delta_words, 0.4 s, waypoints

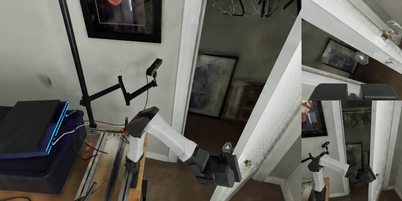R 274 699 488, 63 30 71, 26 78 -56, 0. Camera 892, 0 62 78, 100 0 0

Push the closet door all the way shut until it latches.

R right 7 up 25 near 10 tipnear 4 cw 1 tipright 6
